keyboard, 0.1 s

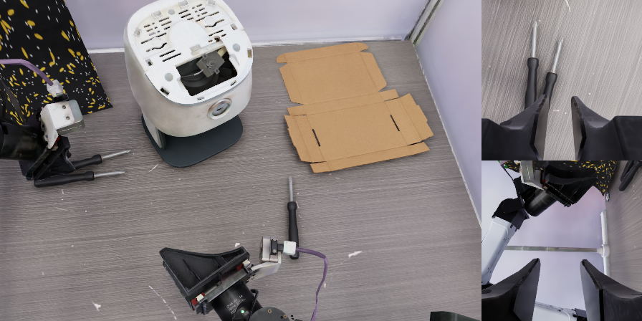R -57 668 193, -60 1 80, 1 100 -1, 40. L -262 741 391, 64 70 32, 42 3 -91, 25. Camera 866, 6 88 47, 100 -7 0

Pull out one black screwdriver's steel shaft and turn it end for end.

R> x1 L> a9 f9 w17 z4
